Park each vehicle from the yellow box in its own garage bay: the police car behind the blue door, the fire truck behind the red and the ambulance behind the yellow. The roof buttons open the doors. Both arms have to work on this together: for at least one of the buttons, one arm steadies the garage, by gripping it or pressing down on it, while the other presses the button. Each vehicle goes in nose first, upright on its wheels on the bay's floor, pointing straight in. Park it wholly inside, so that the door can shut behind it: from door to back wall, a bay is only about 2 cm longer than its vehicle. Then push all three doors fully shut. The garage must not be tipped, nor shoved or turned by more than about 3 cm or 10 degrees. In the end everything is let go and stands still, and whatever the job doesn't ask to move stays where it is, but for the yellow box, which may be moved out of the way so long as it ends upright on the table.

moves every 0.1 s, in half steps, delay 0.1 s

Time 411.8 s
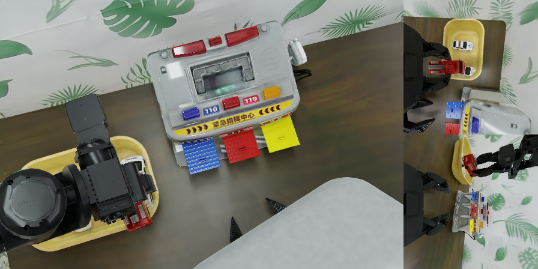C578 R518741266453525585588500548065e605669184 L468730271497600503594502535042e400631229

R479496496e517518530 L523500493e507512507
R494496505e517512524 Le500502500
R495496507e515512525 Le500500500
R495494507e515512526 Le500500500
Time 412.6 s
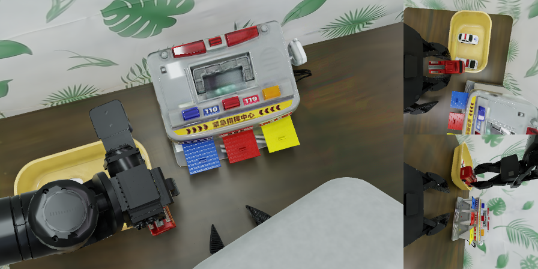C578 R511741263452525584587501549065e607674192 L476730269497600503592501538042e403635234

Re518512532 Le500498500
Re518510532 Le500500500
R479500492500496500500 L524500495500496500490
R479502490e498514520 L524500495e512508517
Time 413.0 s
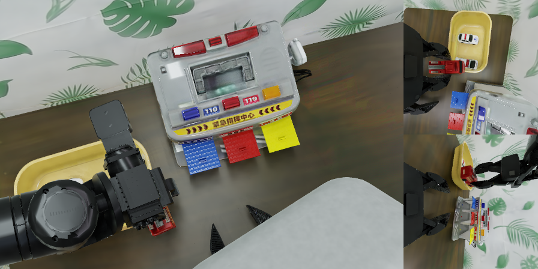C578 R510741263452525584587501549065e609676197 L476730269497600503592501539042e404635234

R489502493e503514526 L517500494e507502511
R502504498e512512533 Le500498502
R504504500e512512535 Le500498500
R483504494 L532500494500496500490
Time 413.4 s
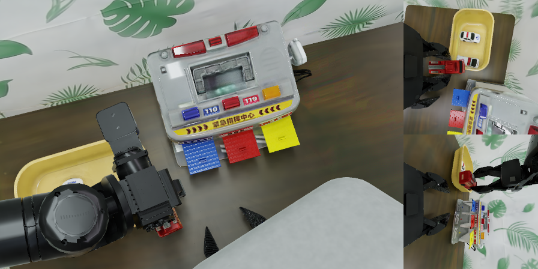C578 R508741262451525584586501550065e609678200 L479730268497600503592501540042e405636237

R483504494e492516521 L532500494e517510524
R491504495e499514528 L521500494e510504513
R504506500e510512535 Le500498500
R506506497e510512535 Le500498500
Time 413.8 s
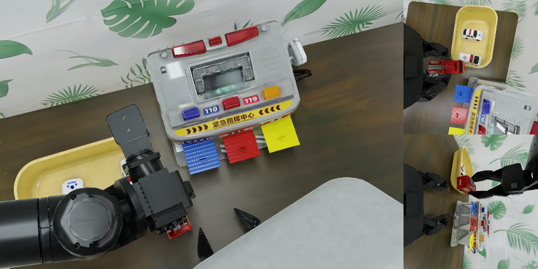C578 R505741262451525584587502550065e608680203 L483730268497600503591501541042e407638240

R485506492 L530502497500494500490
R485506494e490514521 L530502497e519510524
R494502497e497512528 L519500492e510502513
R496506496 L512500497
